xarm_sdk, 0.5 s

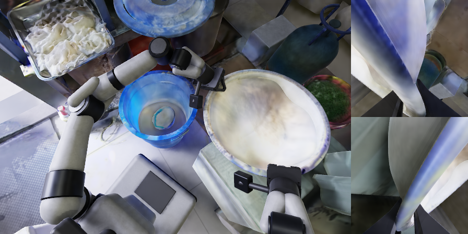R 397 -277 822, 65 -12 -75, 66 58 48, 13. L 551 -11 767, 33 -62 -71, 4 77 -64, 15. Camera 216 -51 1324, 26 19 -95, 58 -81 0
right.set_servo_cartesian([397.3, -277.1, 821.9, 147.7, 27.1, 115.3])
right.set_gripper_position(124)
left.set_servo_cartesian([550.8, -11.0, 767.5, -138.0, 16.3, -169.0])
left.set_gripper_position(141)

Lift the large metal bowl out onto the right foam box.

right.set_servo_cartesian([347.5, -311.7, 825.3, 143.7, 25.1, 106.7])
right.set_gripper_position(0)
left.set_servo_cartesian([535.2, -72.8, 794.3, -140.3, 19.7, -177.8])
left.set_gripper_position(0)
